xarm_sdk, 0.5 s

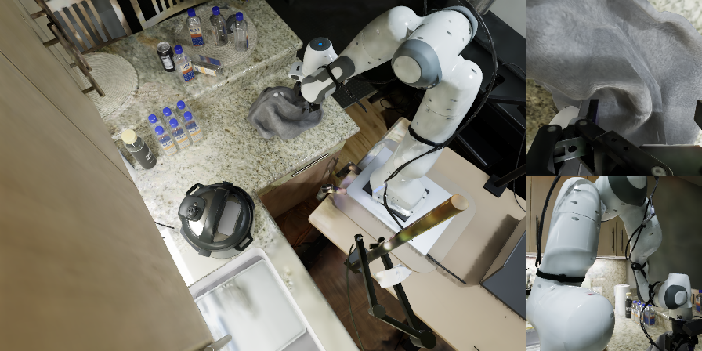R 467 -33 311, 3 -1 -100, -94 33 -4, 89. Camera 22 690 1454, 28 -28 -92, -72 -69 0
arm.set_servo_cartesian([467.5, -33.2, 311.3, -177.9, -0.1, -109.4])
arm.set_gripper_position(850)

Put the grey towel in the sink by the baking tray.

arm.set_servo_cartesian([461.4, -33.0, 282.6, -180.1, -0.1, -108.8])
arm.set_gripper_position(464)
